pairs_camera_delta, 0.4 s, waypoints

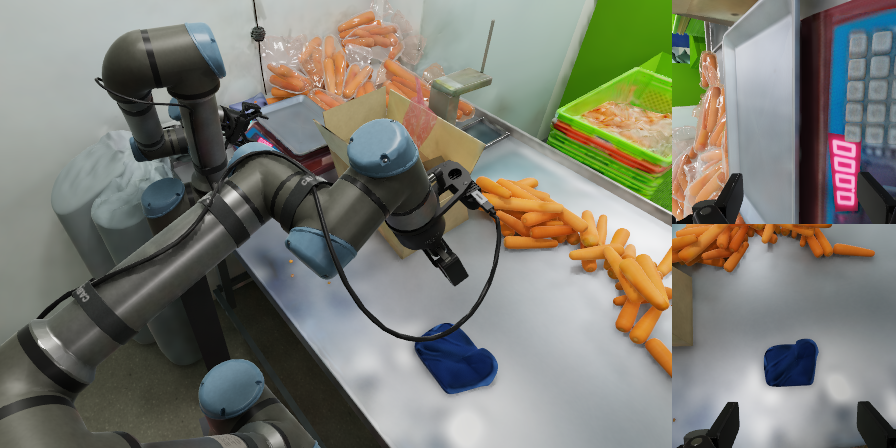R 174 62 771, 42 49 77, 44 63 -64, 88. L -252 -319 1572, 68 8 73, -46 82 34, 88. Camera 991, 0 -73 -69

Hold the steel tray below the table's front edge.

L: position x=+16 y=+2 z=+17 rotation rx=-0.2 ry=-0.4 rz=+0.2 grip=-56
